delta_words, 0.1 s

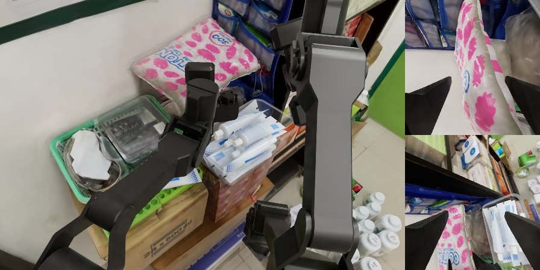R 187 366 440, 15 65 74, 29 69 -66, 86. L -2 452 499, 5 21 98, 1 98 -21, 82. Camera 657, 0 79 61, 100 0 0

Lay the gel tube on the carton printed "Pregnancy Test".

R right 0 tipaway 0 L right 0 tipaway 0 close 3
